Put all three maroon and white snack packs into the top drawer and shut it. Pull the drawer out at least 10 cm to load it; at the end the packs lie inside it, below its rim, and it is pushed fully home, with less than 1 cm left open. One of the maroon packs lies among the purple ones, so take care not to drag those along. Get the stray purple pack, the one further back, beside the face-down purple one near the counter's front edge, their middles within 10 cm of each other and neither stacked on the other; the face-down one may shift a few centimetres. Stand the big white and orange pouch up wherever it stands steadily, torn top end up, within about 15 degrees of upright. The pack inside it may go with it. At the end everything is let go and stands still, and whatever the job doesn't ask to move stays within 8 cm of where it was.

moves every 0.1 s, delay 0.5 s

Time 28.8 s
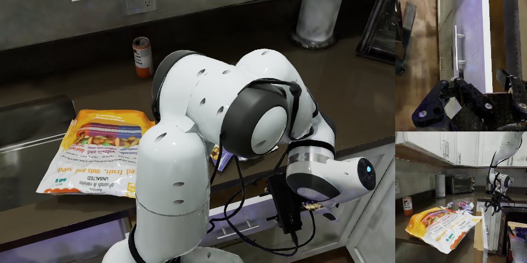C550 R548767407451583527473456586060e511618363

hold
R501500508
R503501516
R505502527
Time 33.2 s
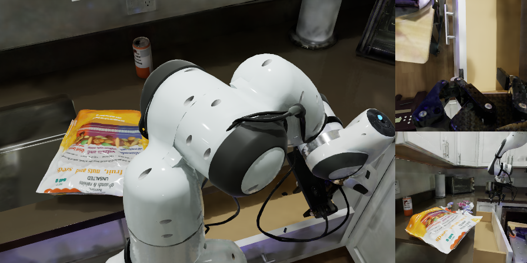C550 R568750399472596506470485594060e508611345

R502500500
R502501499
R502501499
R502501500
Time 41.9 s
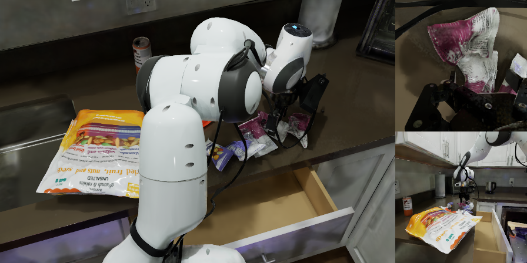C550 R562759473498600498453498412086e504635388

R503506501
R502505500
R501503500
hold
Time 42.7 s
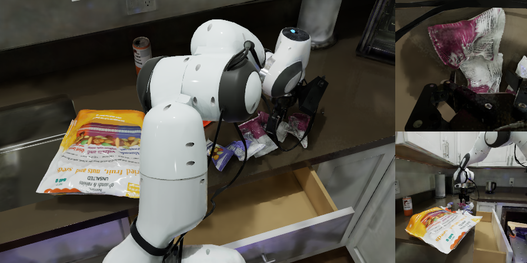C550 R563762474500600499453499412086e504637389

hold
hold
hold
hold
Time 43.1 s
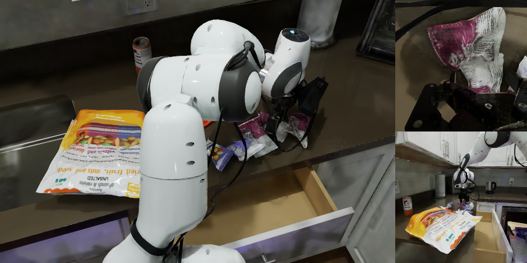C550 R563762474500600499452499412086e504637389

hold
R500498500500500500460
R500498500500500500460
R500498500501500500460
R499498500501500500460
R499499500500500500460
R499500499500500500460
R499500499500500500460
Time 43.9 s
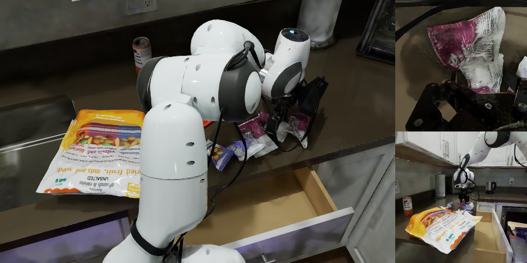C550 R563762474501600499452499412078e504637389

hold
R496499505
R493498512
R490496518
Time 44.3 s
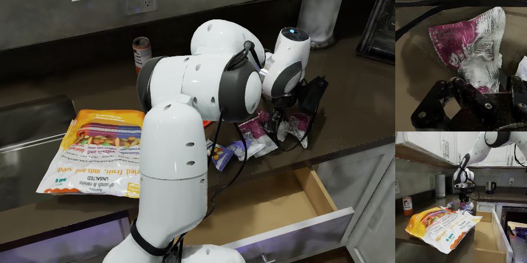C550 R563762474501600499452500412063e504637389

R489494522
R493478518
R496464512
R499446507
R499431502
R500445499
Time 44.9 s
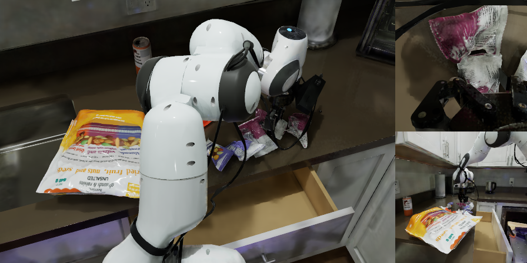C550 R561761476500600500452500412063e503637389

R499465498
R498487497
R499501497497500500490
R499505497497500500490
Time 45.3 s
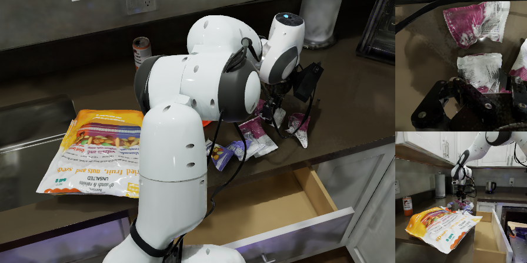C550 R560752481501600501452501412063e503635387

R499505498497500500490
R500504499
R501502501
R501501503
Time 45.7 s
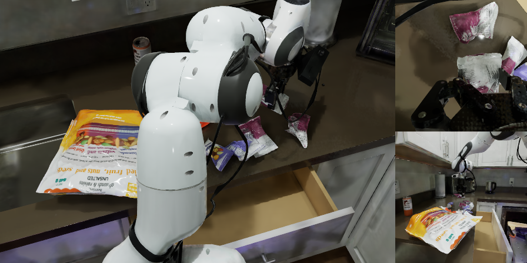C550 R560739481500600502452502412063e503630382

R501499504
R501498504
R501499503
R500499502
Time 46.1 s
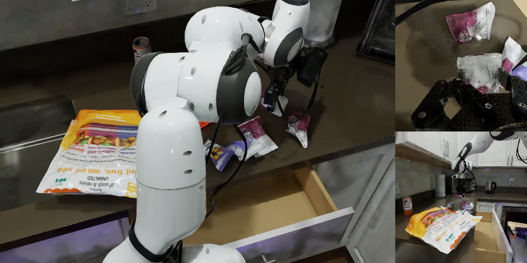C550 R559741479500600500452500412063e502630383

hold
hold
hold
hold
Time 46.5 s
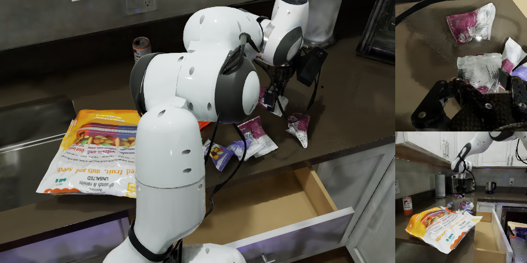C550 R559741480501600499452500412063e502631383

R496501486500504500490
R492500471500507500490
R491500469500506500490
R487498460501507500490
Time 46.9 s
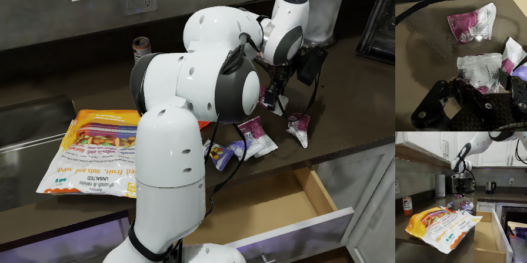C550 R559740480501600499452500412063e502631384

R484495454502508499490
R481495446502509499490
R483494455502507499490
R481494452502507499490
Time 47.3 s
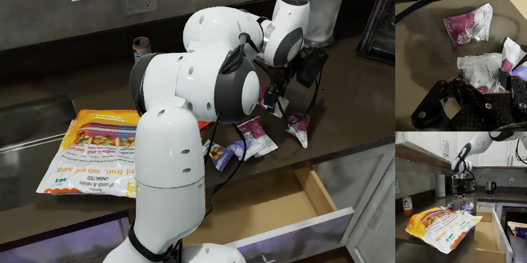C550 R559741478500600498449498414063e502630383

R481495450503507499490
R480496445503508499490
R482496455503506499490
R480495454503506500490
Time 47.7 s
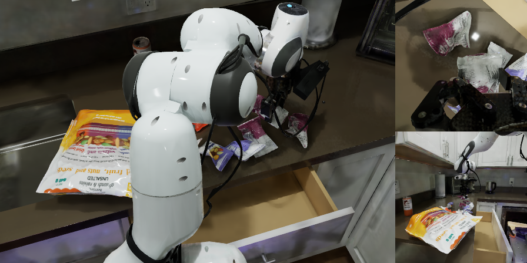C550 R557742468500600497441498419063e500625377

R479495452503507499490
R478496447503508499490
R480496457503506499490
R478496456504506500490
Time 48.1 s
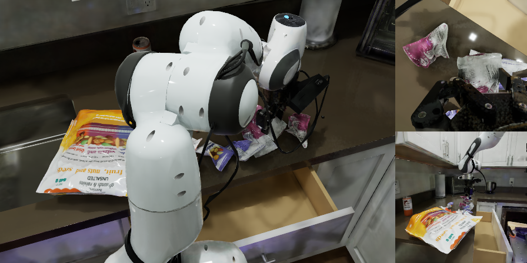C550 R555742457500600497434498425063e499619368

R478496455504506500490
R477496450504507500490
R479496460504505500490
R477496459505505500490
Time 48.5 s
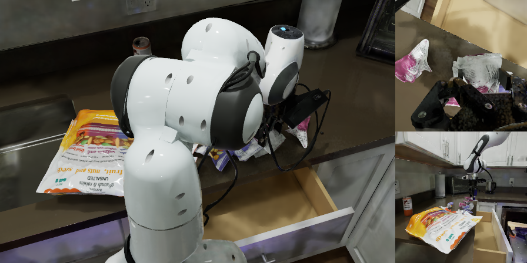C550 R552741445501600496427498432063e500615359

R477496457505506500490
R477497451505508500490
R480497461505505500490
R480504462506507500490
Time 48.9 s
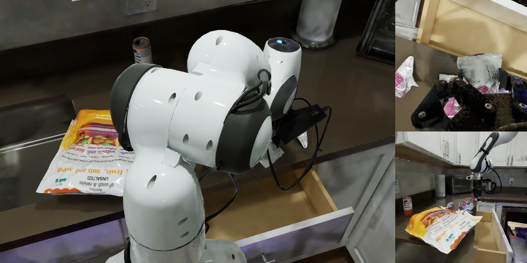C550 R549741433501600495421498438063e502611348

R479512463506509500490
R478520461505510499490
R480531470505510499490
R483538480505509499490
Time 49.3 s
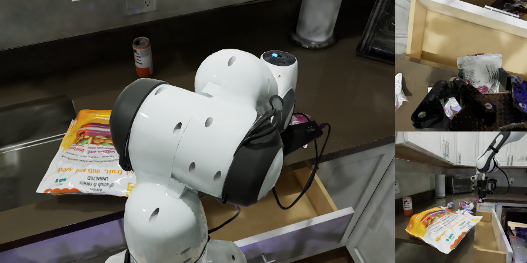C550 R546741422501600494416497446063e503609336

R487544488504509499490
R491535493503506499490
R494539495501505499490
R494543498501504499490
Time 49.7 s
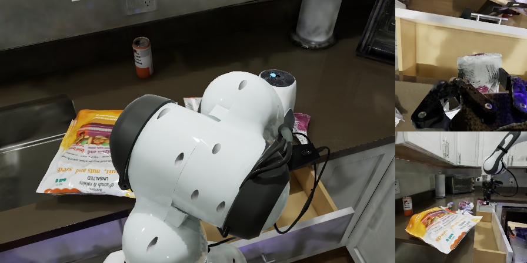C550 R543745412500600496410498456063e504609328

R494549500502504499490
R496540498
R500542496500498497490
R500544497500496497490
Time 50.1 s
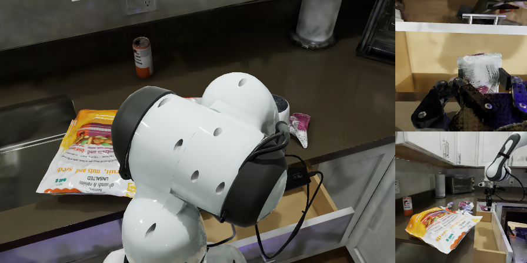C550 R540756408499600498406499466063e504609334

R500547500500495497490
R503538499499495497490
R506541497499495497490
R507542498500495498490
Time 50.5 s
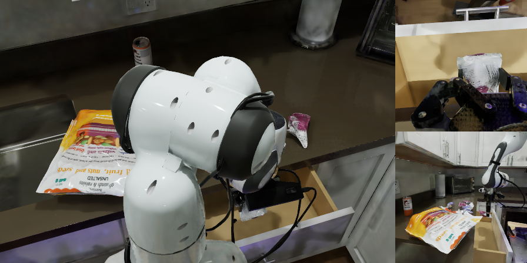C550 R539767408498600499404498474063e502612349

R506544498501496498490
R507536498500496498490
R506533498500496498490
R506528499501496498490
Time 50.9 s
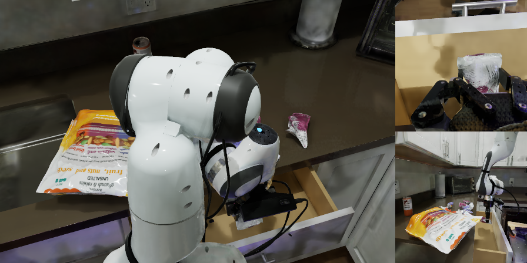C550 R537779408498600499404498474063e500618365

R504524499501496498490
R505520498501496498490
R505516498501496498490
R505512499501496497490
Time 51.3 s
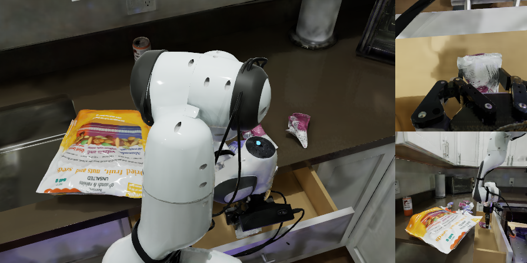C550 R538791407498600498404498473063e506625376

R505509499501496497490
R504507498501496497490
R504507498501496498490
R504507497501496498490
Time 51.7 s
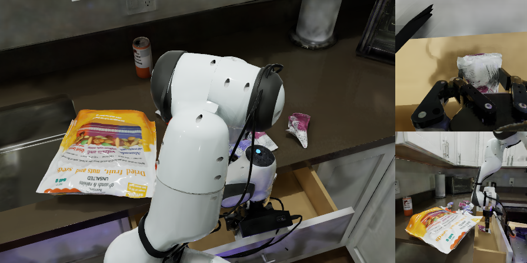C550 R538799407498600498404497473063e512632382

R505504497501496497490
R505501497501496497490
R504498498501496497490
R503496498501496497490
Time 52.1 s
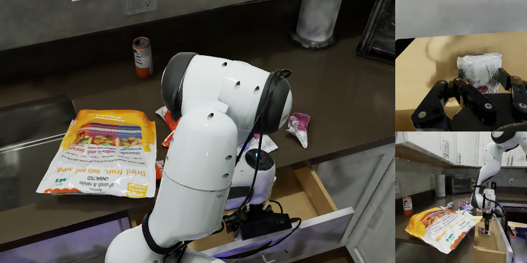C550 R538802408498600498404498473063e516635384

R503495498501496497490
R503495497501496497490
R502496496501497498490
R501497495
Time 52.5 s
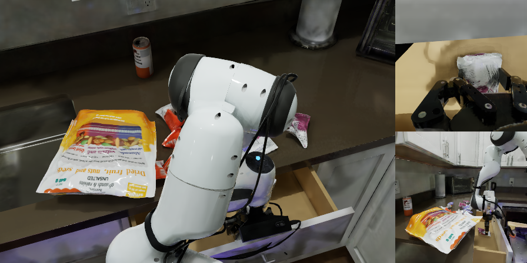C550 R538805408498600498404497473063e518637385

R500498494
R500498496
R499498498
R499498500
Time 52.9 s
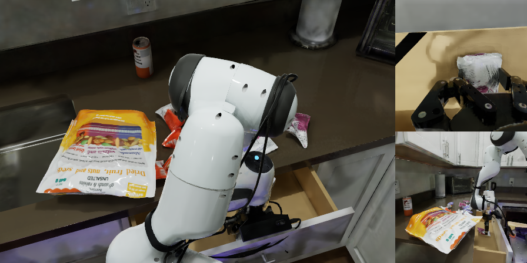C550 R539804409500600499404499471063e519638385

R499498501
R499498501
R500498501
R500498501
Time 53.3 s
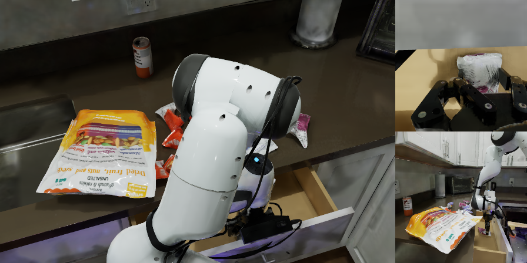C550 R539804407500600499405500470063e520638385

R500498501
R500498501
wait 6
R499500500500500501525
R499500500500500500525
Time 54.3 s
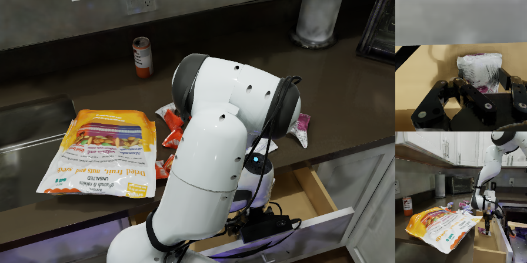C550 R539804407501600499405500470063e520637384

R499500500500500500525
R499500500500500500517
R499483500500500500508
R499466500
R499444500
R497427502
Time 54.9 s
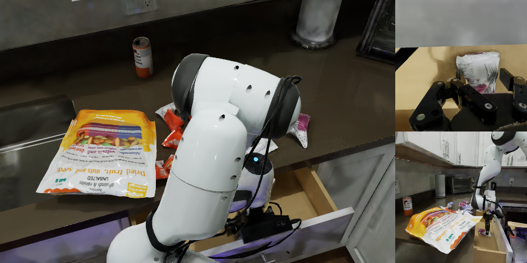C550 R539804407501600499405500470074e519637384

R493416501
R489413499
R487414495
R487416493501501503500e521459371
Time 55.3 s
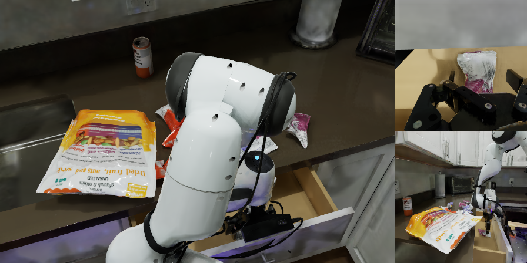C550 R540800407501600499405500470087e515633382

R489415494501500503500e531472364
R493410497502500503500e530484363
R498427500503501502500e522493391
R503430514505501501500
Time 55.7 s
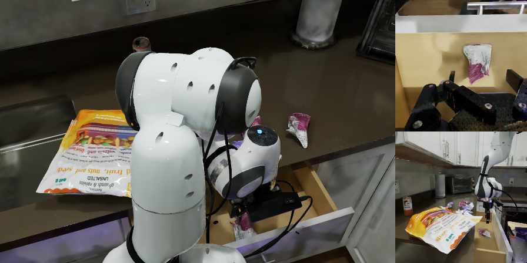C550 R542778409503600498405502468087e501619366

R506437526504500500500
R508455538
R511470548499498498500
R510484554498498497500
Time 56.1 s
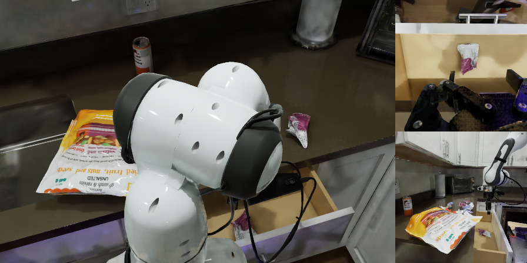C550 R538758407501600496406499467087e504610338

R510494544497498497500
R513501545496498497500
R515504548496498497500
R516504554497497497500
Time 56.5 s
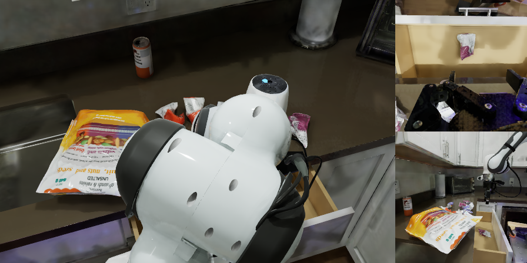C550 R537741413498600502406499467087e507610319

R516504545497497496500
R517505547497497496500
R516505550497497497500
R516503556497496497500
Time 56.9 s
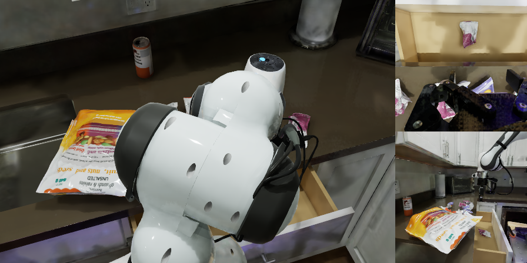C550 R536738424498600502406498467087e506609327

R515503547497496496500
R514505550497496496500
R511506553498496497500
R510505556498496497500
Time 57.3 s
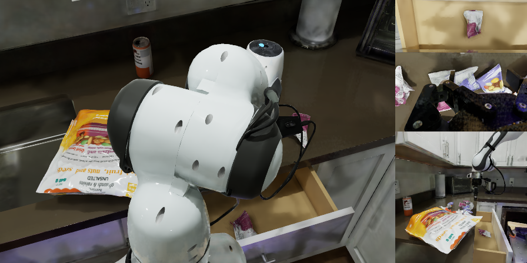C550 R537739436498600502406498466087e502610340

R511506548498496497500
R511507544498496497500
R511508540498497497500
R511507537498497498500
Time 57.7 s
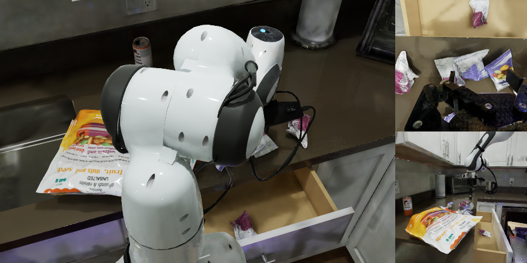C550 R539738447498600501406498465087e498612352

R510506534498497498500
R510506530498497498500
R509506527499497498500
R508506524499497499500
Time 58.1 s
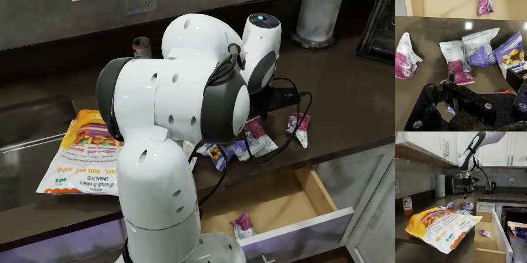C550 R539739458499600501407499464087e495616362

R507506523499497499500
R507506522499497499500
R506506523499497499500
R506506520499497499500
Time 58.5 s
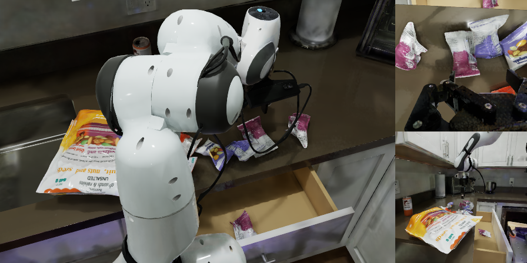C550 R540739464499600500407499463087e493619367

R506507517499497499500
R506507514499497499500
R505507512499497499500
R505506512
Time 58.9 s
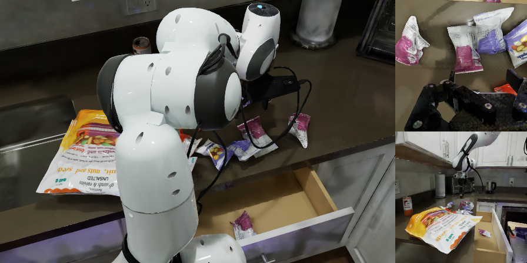C550 R540739467499600500407500463087e493620370

R504506512
R504505511
R504504508
R502502505
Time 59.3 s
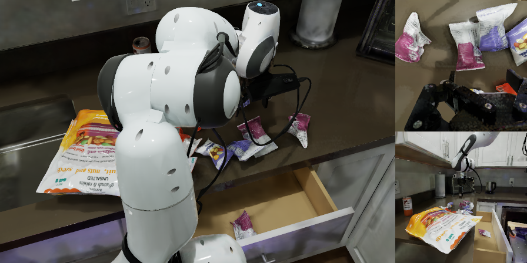C550 R540739469500600500407500463087e493621372

R501500502
hold
R499498499
R499498498
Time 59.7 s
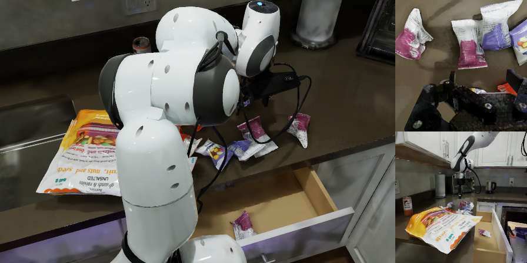C550 R541740471500600499408500461087e493623374

R499498498
R499498498
R498498498
R498498498
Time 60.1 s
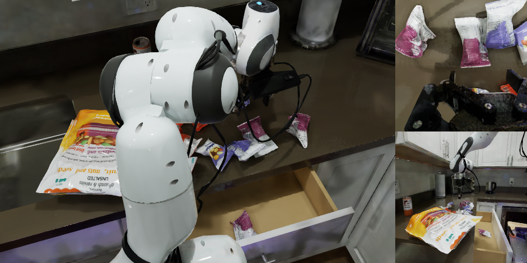C550 R542741472501600499408500460087e492624376

R498498498
R498498498
R498512497
R498526496
R499527496
R502532499
R505533502
R506533503
R506526503
R506524503
R506520504
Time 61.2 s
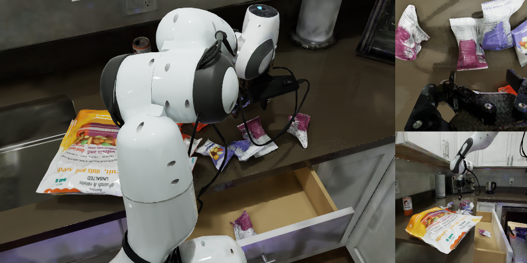C550 R540744471499600498408498460087e492624376

R506519504
R506519503
R506519503
R506519503
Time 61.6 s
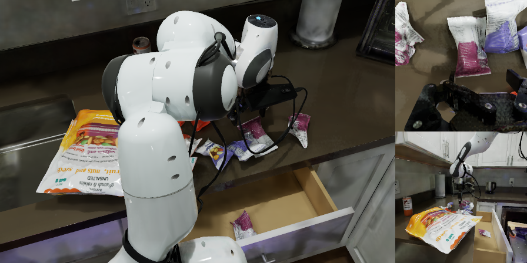C550 R540751471498600498408498461087e492627379

R506519503
R506516503
R507513502
R507510503
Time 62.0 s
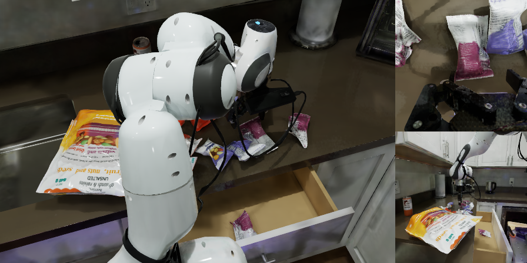C550 R540754471498600498408498461087e492628381

R506508503
R506508503
R506508503
R505507502
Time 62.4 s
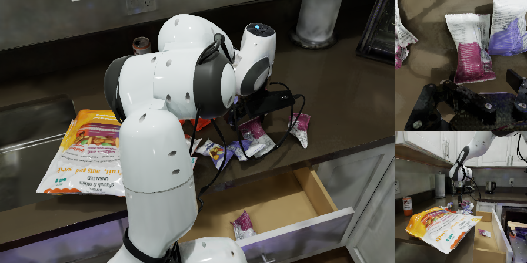C550 R540757471498600498408498461087e492629382

R503506501
R501503500
hold
hold
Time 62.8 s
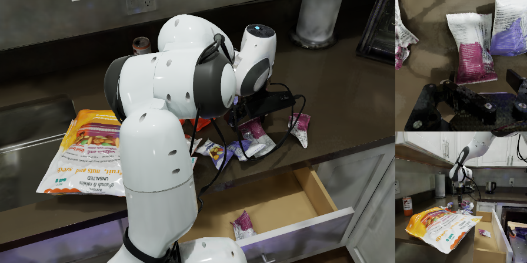C550 R540758471499600499408499460087e492630383

hold
hold
hold
hold
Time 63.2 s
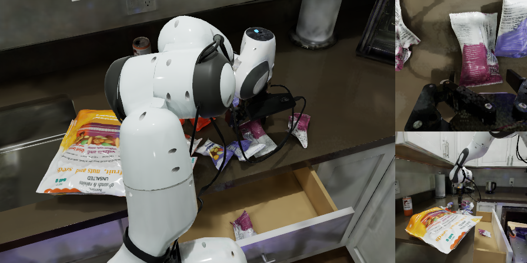C550 R542760471501600499408500460087e492631384

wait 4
R499498500500500500460
R499498500500500500460
R500498499500500500460
R500499499500500500460
R500500498499500500460
R500501498499500500460
R500501498499500500460
